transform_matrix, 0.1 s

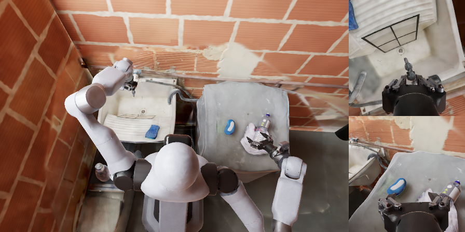R 296 -453 158, 77 30 -56, 36 -93 -1, 90. L 602 311 151, 30 5 -95, 32 93 15, 26. Camera -155 10 1220, 46 1 -89, 5 -100 1
right matrix: 0.527 0.362 0.769 0.296 0.200 -0.932 0.302 -0.453 0.826 -0.005 -0.564 0.158; gripper: 0.090
left matrix: -0.896 0.324 0.302 0.602 0.355 0.933 0.052 0.311 -0.265 0.154 -0.952 0.151; gripper: 0.026

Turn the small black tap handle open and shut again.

left matrix: -0.815 0.495 0.299 0.601 0.532 0.845 0.050 0.311 -0.228 0.200 -0.953 0.149; gripper: 0.000
